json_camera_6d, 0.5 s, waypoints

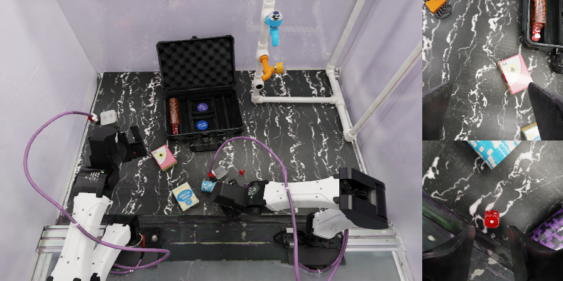R 69 226 931, -27 11 96, 78 -55 29, 42. L -270 16 865, -8 -45 89, 97 -24 -3, 91. Camera 954, -2 -51 -86
{"right": {"position": [0.069, 0.226, 0.931], "rotation": [-0.561, -0.826, -0.060, 0.783, -0.552, 0.286], "gripper": 0.042}, "left": {"position": [-0.270, 0.016, 0.865], "rotation": [-0.223, -0.860, -0.460, 0.971, -0.235, -0.030], "gripper": 0.091}}

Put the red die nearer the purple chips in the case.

{"right": {"position": [0.065, 0.229, 0.945], "rotation": [-0.548, -0.833, -0.073, 0.786, -0.543, 0.296], "gripper": 0.042}, "left": {"position": [-0.270, 0.016, 0.865], "rotation": [-0.223, -0.860, -0.460, 0.971, -0.235, -0.030], "gripper": 0.091}}
